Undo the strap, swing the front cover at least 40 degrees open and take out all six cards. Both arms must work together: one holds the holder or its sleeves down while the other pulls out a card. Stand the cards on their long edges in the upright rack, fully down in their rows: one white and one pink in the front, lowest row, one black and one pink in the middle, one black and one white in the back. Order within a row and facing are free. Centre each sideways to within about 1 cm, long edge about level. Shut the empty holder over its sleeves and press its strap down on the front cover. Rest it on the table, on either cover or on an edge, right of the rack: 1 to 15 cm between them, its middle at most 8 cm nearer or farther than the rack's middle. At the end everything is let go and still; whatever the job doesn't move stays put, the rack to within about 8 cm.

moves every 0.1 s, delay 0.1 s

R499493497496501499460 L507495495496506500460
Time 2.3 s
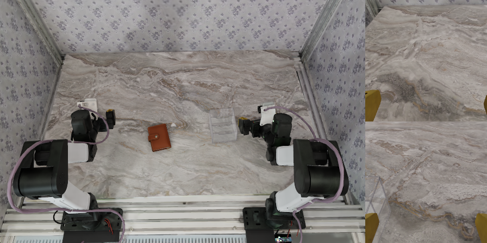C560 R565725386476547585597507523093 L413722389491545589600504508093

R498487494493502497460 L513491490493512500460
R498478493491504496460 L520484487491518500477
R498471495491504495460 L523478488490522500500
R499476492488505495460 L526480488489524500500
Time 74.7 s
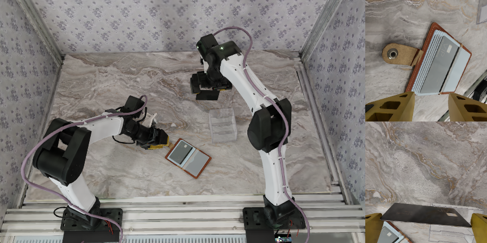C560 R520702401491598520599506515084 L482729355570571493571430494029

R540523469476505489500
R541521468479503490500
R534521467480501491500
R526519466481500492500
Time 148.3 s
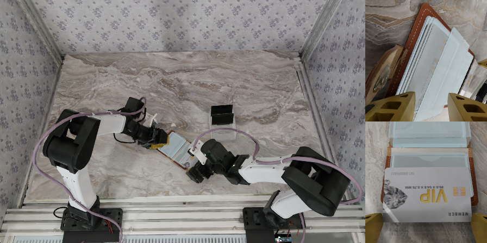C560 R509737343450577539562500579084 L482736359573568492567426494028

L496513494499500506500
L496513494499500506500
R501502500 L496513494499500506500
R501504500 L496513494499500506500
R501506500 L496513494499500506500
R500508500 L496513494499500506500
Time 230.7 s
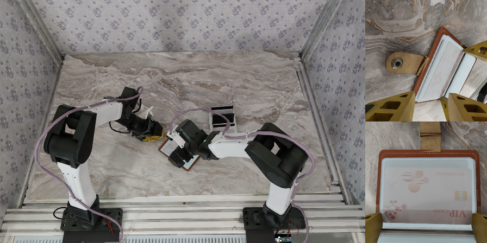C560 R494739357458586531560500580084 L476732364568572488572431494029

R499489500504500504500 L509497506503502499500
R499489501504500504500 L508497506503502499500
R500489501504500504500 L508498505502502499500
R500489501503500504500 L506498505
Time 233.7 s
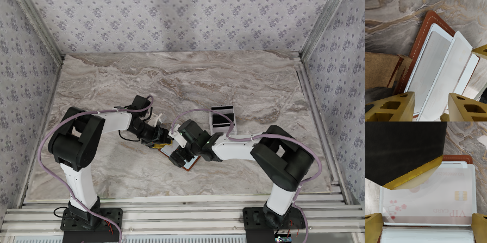C560 R494736356455583533560500580084 L485737359569572489571430494029

L501508494
L499512493
L498512492
L498511492
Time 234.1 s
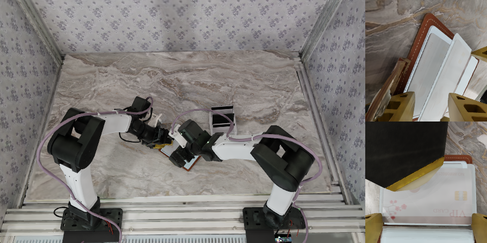C560 R494736356456583533560500580084 L485737359570571491571429493028

R502501498 L498511492
R506501495 L498511492
R510501492 L497511492
R513501490 L497511492
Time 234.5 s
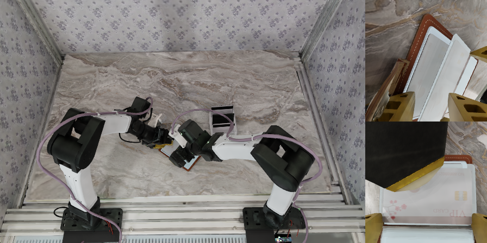C560 R494736356455583534560500580084 L485737360571570492570429492028

R517502486 L496512491
R520504484 L494512491498500503500
R522505482 L494512491498500504500
R523505481 L493512491498500504500
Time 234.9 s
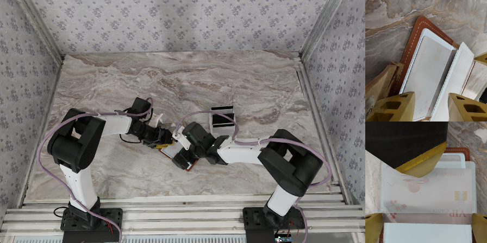C560 R497735354454582534560500580084 L486737360572569492569428491028

R522505481 L493512491498500504500
R522504482 L493512492497500505500
R521503483 L492512492497500505500
R520503484 L492512492497499505500
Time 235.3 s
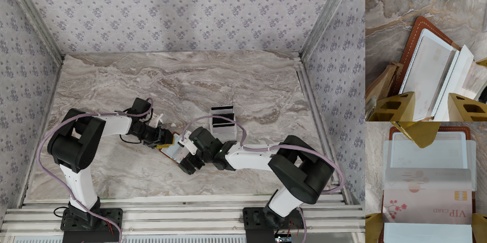C560 R503736349455583534560500580084 L487737359573568492568427491028

R516503487 L492512492497499505500
R515504488 L492512493497499506500
R514505489 L492512493497499506500
R515506489 L492512493497499506500
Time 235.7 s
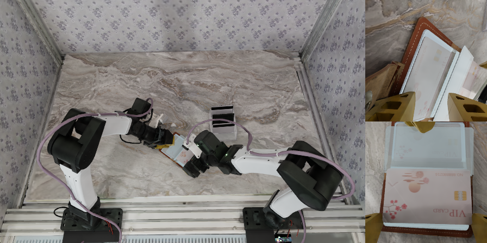C560 R506735347455582534560500580084 L487737359573568492567427491028

R515508489 L492511492497499505500
R516511488 L492511493498499505500
R517512487 L493511494498499505500
R516510489 L493511494497499505500
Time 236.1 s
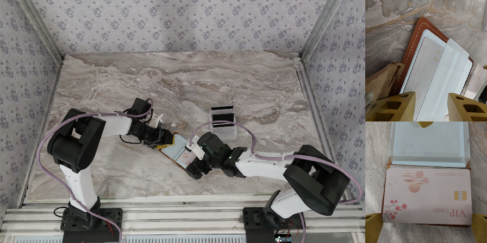C560 R509734345454581535560500580084 L487737359573568492567427490028

R513509491 L493511494497499505500
R511509493 L493511494497499505500
R510511493498499498500 L493511494497499505500
R510511493498499497500 L493511494497499505500
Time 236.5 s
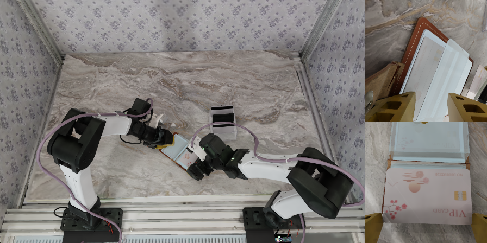C560 R510734344453581535561500580084 L487737359573568492567427490028

R510511493498499497500 L493511494497499505500
R510511493498499497500 L493511494497499505500
R508509494 L493511494497499505500
R505505496 L493511494497500505500
R501501497 L493511494497499505500
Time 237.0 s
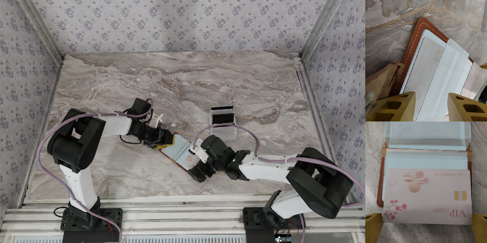C560 R512736343455583534561500579084 L487737359573568492567427490028

R501500498 L493511494497499505500
L493511494497499505500
R500501498 L493511494497499505500
R500502498 L493511494497499505500
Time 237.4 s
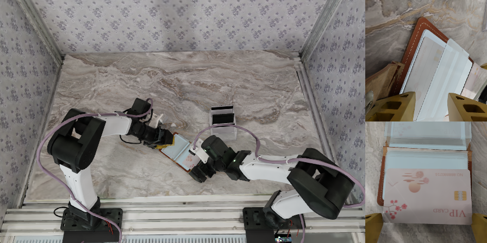C560 R512736343455582534560500580084 L487737359573568492567427490028

R501502499 L493511494497499505500
R500501499 L493511494497499505500
R500501499 L493511494497499505500
L493511494497499505500
L493511494497499505500
R501504499 L493511493497499505500
R501507499 L493511494497499505500
R500509499 L493511494497499505500
R499507501 L493511494497499505500
R498505502 L493511494497499505500
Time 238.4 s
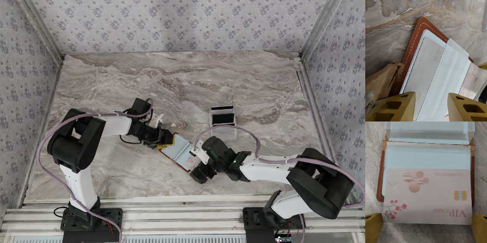C560 R513738342456583533560500580084 L487737359573568492567427490028

R498503502 L493511494497499505500
R498503502 L493511494497499505500
R498503501 L493511494497499505500
R499503501 L493511494497499505500
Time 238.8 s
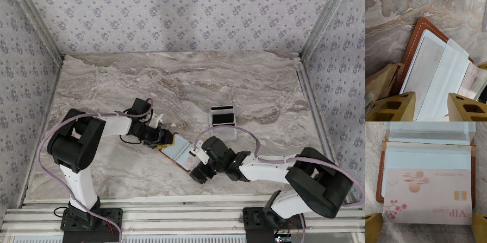C560 R513738342455583534560500580084 L487737359573568492567427490028

R499503501 L493511494497499505500
L493511494497499505500
L493511494497499505500
L493511494497499505500
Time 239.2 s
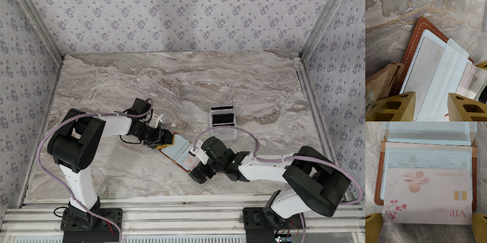C560 R512738342455583534560500580084 L487737359573568492567427490028

L493511494497499505500
L493511494497499505500
L493511494497499505500
R501500499500500500514 L493511494497499505500
R501500500500500500508 L493511494497499505500
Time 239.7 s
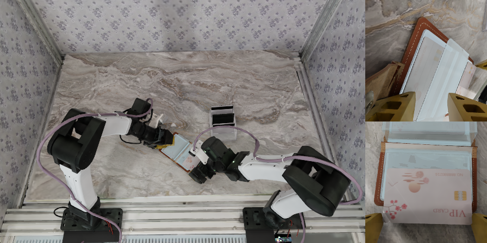C560 R512738342455583534560500580086 L487737359573568492567427490028

R501500500500500500505 L493511494497499505500
L493511494497499505500
L493511494497499505500
L493511494497499505500
R499501501 L493511494497499505500
R499502501 L493511494497499505500
R499502501 L493511494497499505500
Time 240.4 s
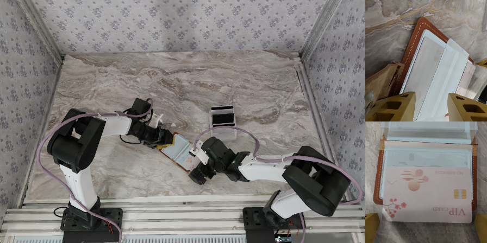C560 R512739342455583534560500580092 L487737359573568492567427490028

R499502500 L493511493497500505500
L493511494497499505500
L493511494497499505500
L493511494497499505500
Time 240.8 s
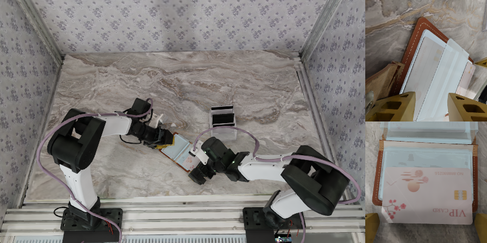C560 R512739342455583534560500580092 L487737359573568492567427490028

L493511494497499505500
L493511494497499505500
L493511494497499505500
L493511494497499505500
L493511494497499505500
L493511494497499505500
L493511494497499505500
L493511494497499505500
R500500500500501500495 L493511494497500505500
R500500500500501500495 L493511494497499505500
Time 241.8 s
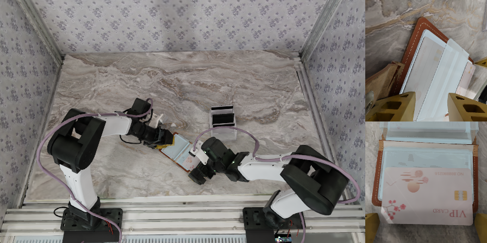C560 R512739342455583534560500580091 L487737359573568492567427490028

R500500501500501500494 L493511494497499505500
R501500501500501500494 L493511494497499505500
R501500501500501500494 L493511494497499505500
R500500501500500500494 L493511494497499505500
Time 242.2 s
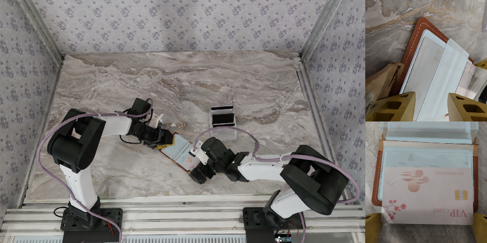C560 R512739342455583534560500580085 L487737359573568492567427490028

R500500500500500500495 L493511494497499505500
R500500500500500500495 L493511494497499505500
R500500500500500500507 L493511494497499505500
L493511494497499505500
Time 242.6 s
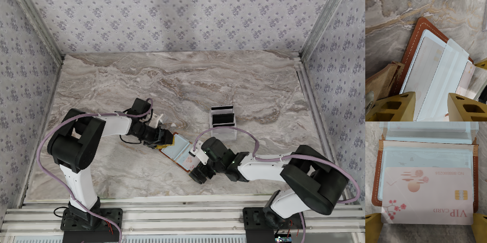C560 R512739342455583534560500580084 L487737359573568492567427490028

L493511494497499505500
L493511494497499505500
R500494500 L494500490497499505500
R500488500 L496488487497500505500
R500488500 L496489488497499505500
R500488500 L495489489497499504500
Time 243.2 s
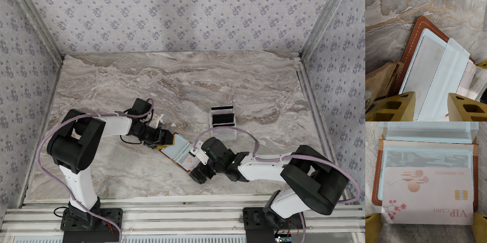C560 R512739342455583534560500580084 L487737358571570492569428490028

R498489502 L496489494498499502500
R497489502 L496489497
R496489503 L497489497
R496489503 L497489497
